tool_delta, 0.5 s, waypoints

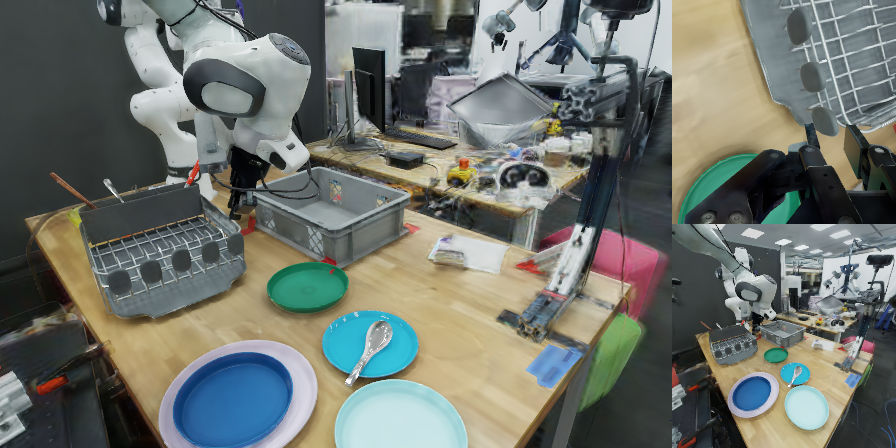R -216 316 743, -44 85 29, -24 -43 87, 27. Camera 540, -2 43 90, 100 5 0

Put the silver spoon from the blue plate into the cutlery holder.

R403329450528464442501
